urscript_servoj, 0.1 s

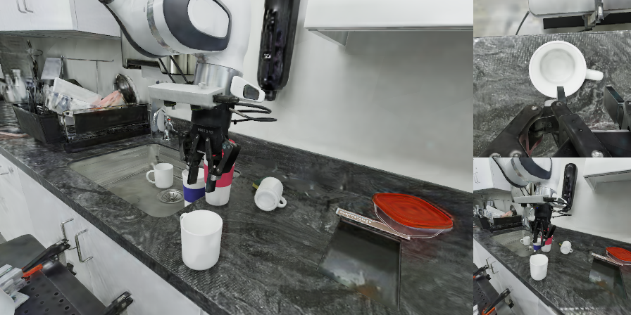R joints 14 -18 -40 -143 -19 116 -11, 336 -202 299, -21 -3 -98, 6 100 -4, 44. Camera 11 -474 520, 80 48 -36, 54 -84 8
servoj([0.2453, -0.3128, -0.7030, -2.4918, -0.3387, 2.0330, -0.1921])
rq_move(126)

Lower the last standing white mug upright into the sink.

servoj([0.2501, -0.3287, -0.7248, -2.5539, -0.3305, 2.0763, -0.2351])
